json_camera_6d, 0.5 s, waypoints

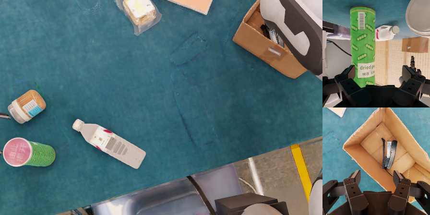R 313 -215 924, -4 20 98, 98 -17 7, 61. L -415 72 949, 98 15 11, 13 -98 18, 85. Camera 1077, 0 -17 -98
{"right": {"position": [0.313, -0.215, 0.924], "rotation": [-0.182, -0.965, 0.191, 0.983, -0.170, 0.075], "gripper": 0.061}, "left": {"position": [-0.415, 0.072, 0.949], "rotation": [-0.134, 0.158, 0.978, 0.130, -0.976, 0.176], "gripper": 0.085}}

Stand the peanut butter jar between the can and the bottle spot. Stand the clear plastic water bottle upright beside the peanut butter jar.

{"right": {"position": [0.141, -0.110, 0.944], "rotation": [-0.441, -0.829, 0.343, 0.893, -0.443, 0.078], "gripper": 0.085}, "left": {"position": [-0.388, -0.004, 0.966], "rotation": [-0.588, 0.216, 0.779, -0.124, -0.976, 0.177], "gripper": 0.085}}
